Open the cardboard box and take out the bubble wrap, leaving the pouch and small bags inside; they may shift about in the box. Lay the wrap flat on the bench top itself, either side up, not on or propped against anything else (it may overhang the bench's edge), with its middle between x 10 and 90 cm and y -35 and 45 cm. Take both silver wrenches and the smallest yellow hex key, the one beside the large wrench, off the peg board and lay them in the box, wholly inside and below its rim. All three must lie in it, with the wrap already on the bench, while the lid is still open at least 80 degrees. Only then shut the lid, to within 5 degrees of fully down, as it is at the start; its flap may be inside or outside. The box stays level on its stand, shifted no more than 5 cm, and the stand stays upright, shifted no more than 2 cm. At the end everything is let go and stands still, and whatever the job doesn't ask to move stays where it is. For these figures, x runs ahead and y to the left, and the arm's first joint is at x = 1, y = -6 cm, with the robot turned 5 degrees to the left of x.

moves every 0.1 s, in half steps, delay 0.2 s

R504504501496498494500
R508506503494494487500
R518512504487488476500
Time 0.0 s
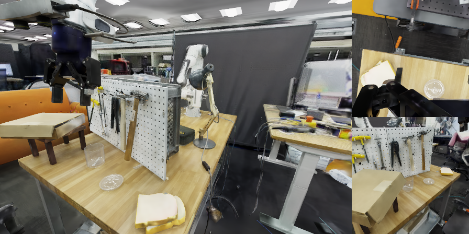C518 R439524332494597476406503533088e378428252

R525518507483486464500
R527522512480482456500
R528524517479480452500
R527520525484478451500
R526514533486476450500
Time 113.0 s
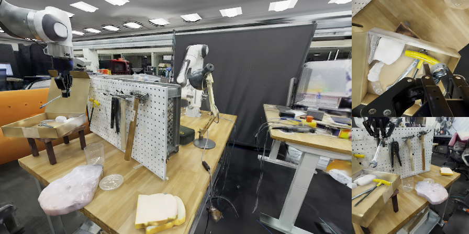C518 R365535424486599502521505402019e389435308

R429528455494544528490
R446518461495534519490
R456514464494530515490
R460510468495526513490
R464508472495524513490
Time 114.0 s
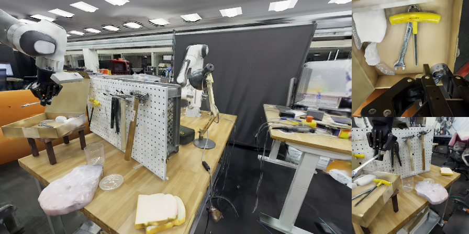C518 R349543416462592508485503401019e387433303

R476502485495512507490
R475504482495512507490
R478502484496508505490
R483500487497506503490
R487496489
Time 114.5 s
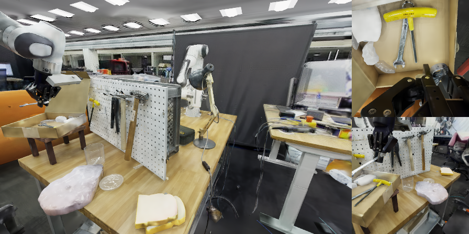C518 R346544415459591510479501402019e387432303

R488494491
R490494492
R488496491
R490498492
R494498493
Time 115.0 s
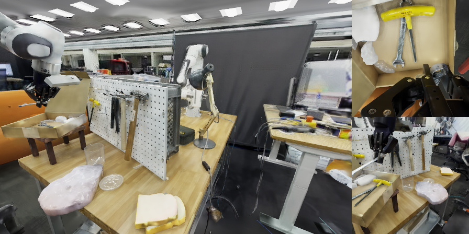C518 R345544414459591510478501402019e387432302

R497498497
hold
hold
hold
hold
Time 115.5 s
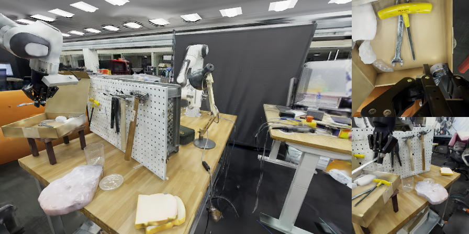C518 R344544414459591510477500403019e387432303

R499518502500496500490
R500534506499492502490
R498560512500488504490
R498582523502482505490
R497600531502480507490
R494604538504480508490
R492578540504484506490
R492570540504486506490
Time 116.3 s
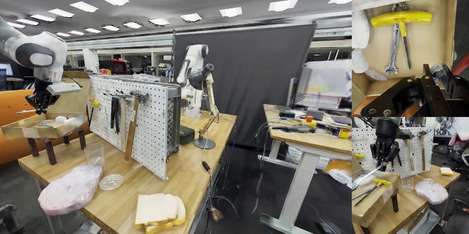C518 R345554413457590506483498401019e388435307

R492560538507486505490
R495558537507486505490
R495544530506488502490
R497542526504490501490
R497540525504492501490
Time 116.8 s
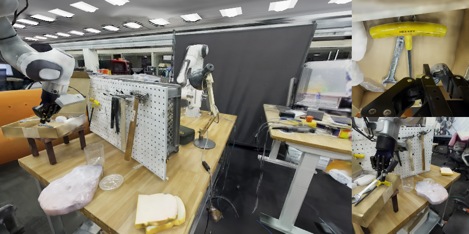C518 R344565415454589503489498401019e391440317

R498540523504494500490
R499536521504494500490
R499534519504494500490
R498534518504494500490
R499534519506494500490
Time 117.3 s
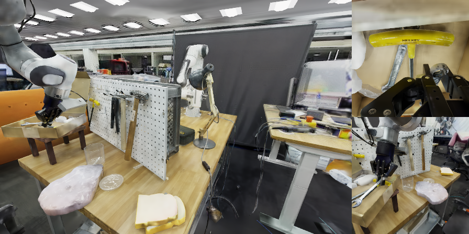C518 R344570416453588502491497400019e393443320

R498536518504494500490
R498532518504494500490
R498526518504494500490
R498520518504494500490
R498518516505496498514
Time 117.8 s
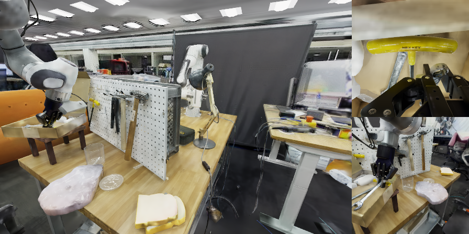C518 R344572416453588502491497400019e393445322

R500516517505496498511
R498516516505494498511
R498516512504496500505
R498514510
R500510506
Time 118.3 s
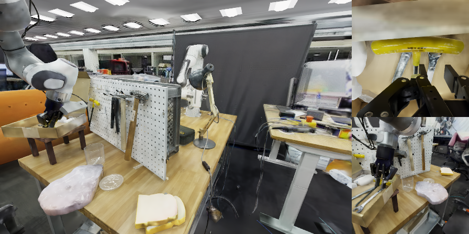C518 R344573418453588503492499400031e393446323

R499504502
hold
hold
hold
hold
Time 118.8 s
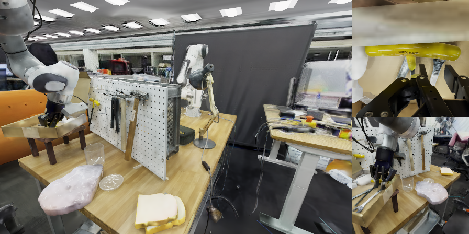C518 R344575419453588504493500400031e394447324

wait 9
R501500496
R501502496
R501502496
R501502496
hold
hold
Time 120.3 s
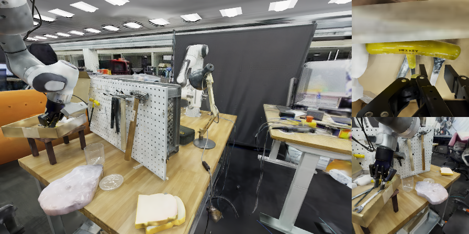C518 R344575419453588504493500400031e394447324

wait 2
R502480501
R502458501
R500418500498498499500
R499384497
R495366509502488490500
R492362521505480481500
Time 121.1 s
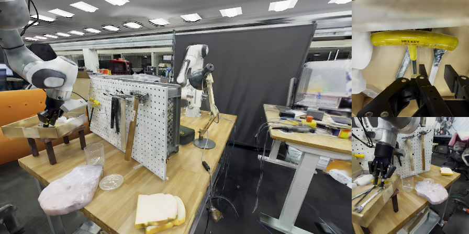C518 R344569419453588504493501400031e393444321

R488380532510472472508
R482402538512468468508
R480422544511466466509
R482432549511466466500
R484434554511466466507
